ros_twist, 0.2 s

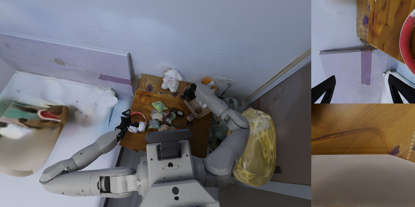R 608 -279 42, -7 16 -99, 90 44 0, 51. L 462 243 182, 85 -30 -43, -41 13 -90, 79. Camera 38 54 1375, 38 -2 -92, -10 -100 -2

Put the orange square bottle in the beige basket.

right_twist: {linear: {x: 0.002, y: 0.002, z: 0.001}, angular: {x: 0.00, y: 0.00, z: 0.00}}
right_gripper: {position: 0.046}
left_twist: {linear: {x: 0.000, y: 0.000, z: 0.000}, angular: {x: 0.00, y: 0.00, z: 0.00}}
left_gripper: {position: 0.080}
